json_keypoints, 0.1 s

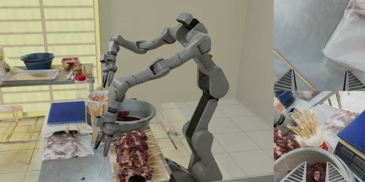R 553 -86 286, 35 70 -63, 65 -66 -37, 32. L 690 289 20, 34 12 -93, 33 -94 0, 88. Camera 968 1692 905, -32 -88 -34, -94 34 0
{"right": {"points": [510.9, -169.7, 361.3, 536.0, -69.1, 295.6, 569.6, -103.3, 276.4]}, "left": {"points": [649.8, 275.3, 132.0, 707.9, 238.2, 19.9, 672.2, 340.2, 19.7]}}

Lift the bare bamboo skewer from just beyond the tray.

{"right": {"points": [511.0, -169.7, 361.4, 535.7, -68.8, 295.8, 569.9, -103.6, 276.2]}, "left": {"points": [648.8, 276.3, 129.3, 706.6, 239.1, 17.0, 670.7, 341.4, 17.0]}}
